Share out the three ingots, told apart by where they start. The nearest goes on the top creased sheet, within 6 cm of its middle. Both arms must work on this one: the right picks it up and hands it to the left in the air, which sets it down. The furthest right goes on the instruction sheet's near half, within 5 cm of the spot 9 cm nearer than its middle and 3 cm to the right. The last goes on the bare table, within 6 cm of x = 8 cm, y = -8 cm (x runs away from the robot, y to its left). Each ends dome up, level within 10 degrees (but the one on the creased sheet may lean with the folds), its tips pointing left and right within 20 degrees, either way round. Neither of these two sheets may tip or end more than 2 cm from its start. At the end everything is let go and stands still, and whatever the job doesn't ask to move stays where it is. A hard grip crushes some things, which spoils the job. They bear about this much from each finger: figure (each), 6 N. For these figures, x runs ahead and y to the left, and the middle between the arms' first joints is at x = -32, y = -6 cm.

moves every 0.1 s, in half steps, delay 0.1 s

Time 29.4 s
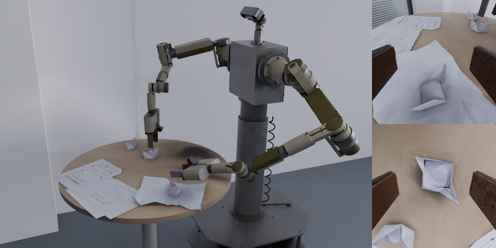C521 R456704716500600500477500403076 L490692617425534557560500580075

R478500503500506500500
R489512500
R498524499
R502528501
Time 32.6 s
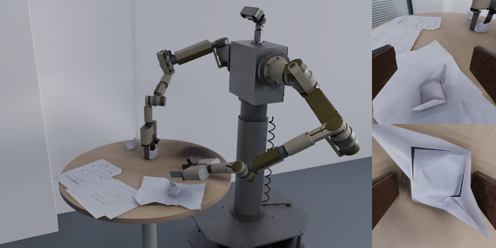C521 R452721717500600500473500404076 L490692617425534557560500580075

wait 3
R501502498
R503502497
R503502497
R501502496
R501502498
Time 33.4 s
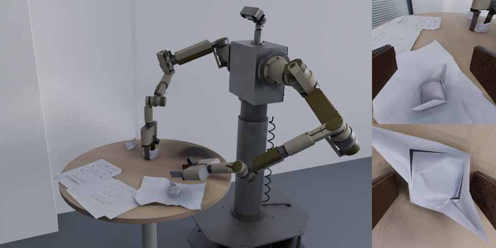C521 R452722717500600500474500404076 L490692617425534557560500580075

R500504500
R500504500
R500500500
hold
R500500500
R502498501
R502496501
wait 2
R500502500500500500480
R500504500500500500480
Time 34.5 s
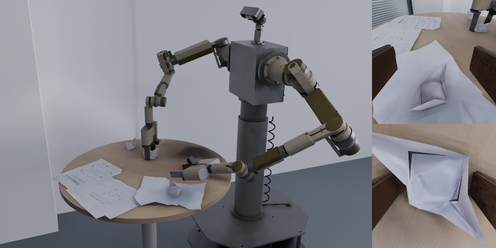C521 R453722717500600500474500403062 L490692617425534557560500580075

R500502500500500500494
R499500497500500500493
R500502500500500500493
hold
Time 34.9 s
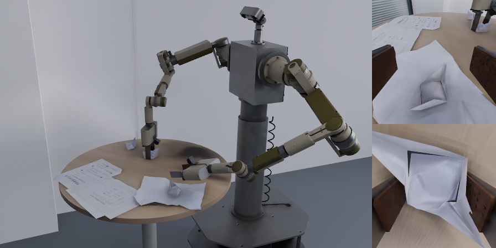C521 R452722717500600500474500404053 L490692617425534557560500580075

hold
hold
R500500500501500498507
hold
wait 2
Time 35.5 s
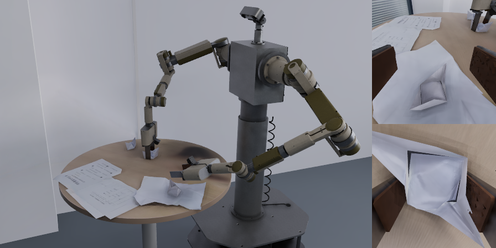C521 R452722717501600500474500403053 L490692617425534557560500580075

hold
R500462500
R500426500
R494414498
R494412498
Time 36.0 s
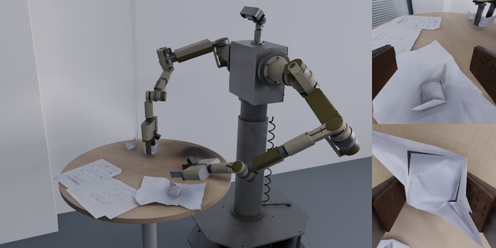C521 R453710716501600500474500403053 L490692617425534557560500580075

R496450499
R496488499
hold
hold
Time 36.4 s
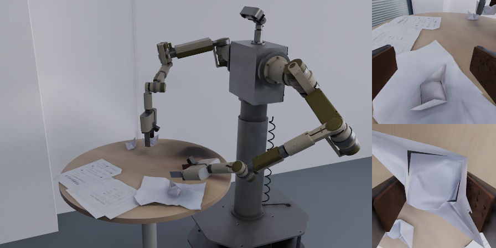C521 R453703716500600500474500403053 L490692617425534557560500580075

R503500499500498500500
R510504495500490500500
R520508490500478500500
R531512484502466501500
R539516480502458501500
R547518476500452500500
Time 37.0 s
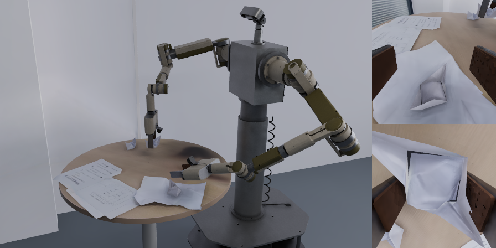C521 R458706713500600501498501400053 L490692617425534557560500580075

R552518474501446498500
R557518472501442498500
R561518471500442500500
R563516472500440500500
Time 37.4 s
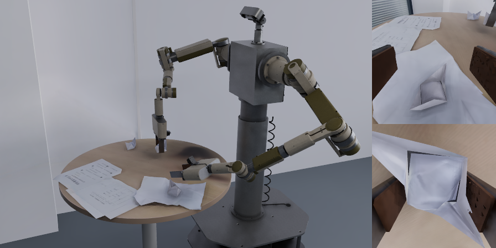C521 R471710707500600501547501411053 L490692617425534557560500580075

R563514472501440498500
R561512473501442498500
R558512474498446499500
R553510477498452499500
